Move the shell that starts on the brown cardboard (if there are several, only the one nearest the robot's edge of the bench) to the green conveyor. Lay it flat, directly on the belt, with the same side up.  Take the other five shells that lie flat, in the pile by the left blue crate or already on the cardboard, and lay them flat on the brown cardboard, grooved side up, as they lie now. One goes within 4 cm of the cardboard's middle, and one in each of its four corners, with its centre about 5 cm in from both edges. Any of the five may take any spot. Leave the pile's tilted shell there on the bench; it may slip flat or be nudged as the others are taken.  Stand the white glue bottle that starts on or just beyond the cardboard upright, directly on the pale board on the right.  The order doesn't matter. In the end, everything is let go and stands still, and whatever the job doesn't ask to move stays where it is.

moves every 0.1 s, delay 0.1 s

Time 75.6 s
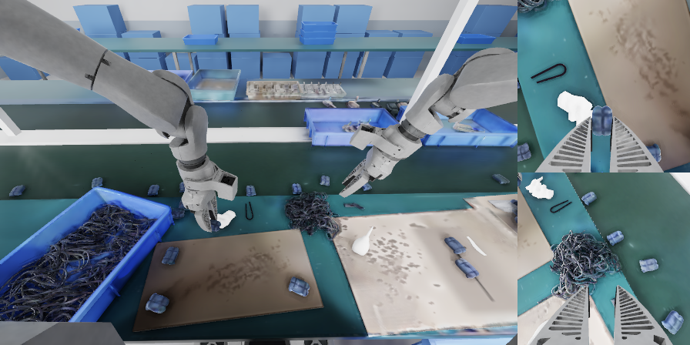C542 R568625366469594513546503589044e624516284 L465638340501600500475501403032e418487312 E500542

L514501468
L514501469
L514502469e500511505
L514503468e500514506
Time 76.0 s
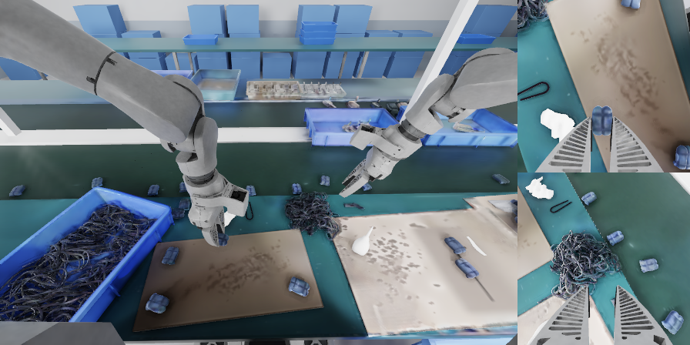C542 R568625366469594513546503589044e624516284 L471638330501600501475501403032e418488313 E500542

L511506468
L510506472
L508507477
L506509481
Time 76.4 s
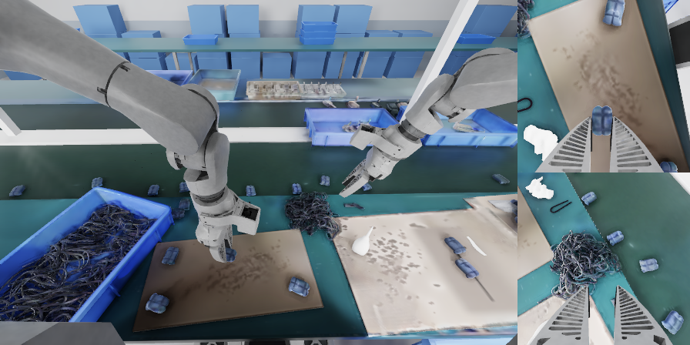C542 R568625366469594513546503589044e624516284 L477639319501600500476501403032e420493315 E500542

L503506489
L502507492e511498503
L502508493e513498504
L503504498
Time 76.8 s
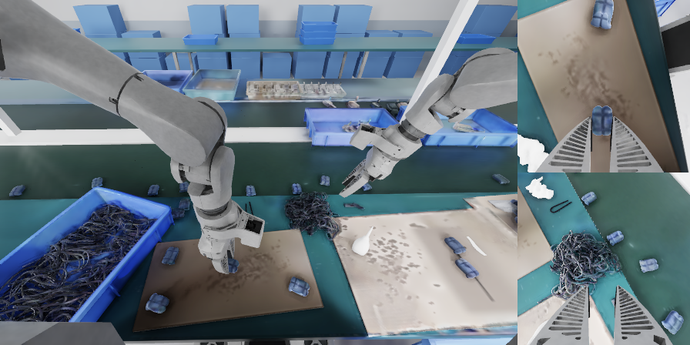C542 R568625366469594513546503589044e624516284 L479642314501600500475500403032e423495317 E500542

L501505499
L500508499
L499506498
L499505499e506498501
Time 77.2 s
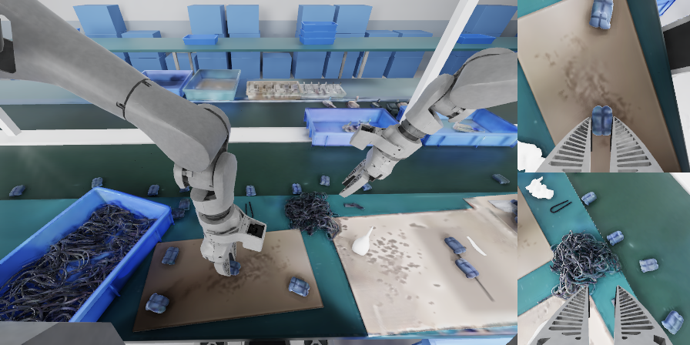C542 R568625366469594513546503589044e624516284 L479644314500600500475500403032e425496318 E500542

L500506500e507498501
L501503502
L499503501
L499505501
